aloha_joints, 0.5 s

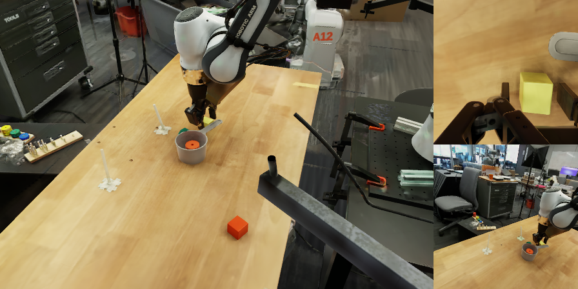R joints 6 46 -5 -105 -11 148 28, 616 -9 21, -5 -16 -99, 27 95 -17, 56. Camera 280 808 639, 27 -73 -62, -94 -35 0
[0.105, 0.806, -0.088, -1.832, -0.196, 2.578, 0.484, 0.63]

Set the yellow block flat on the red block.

[0.109, 0.806, -0.091, -1.832, -0.196, 2.578, 0.480, 0.18]
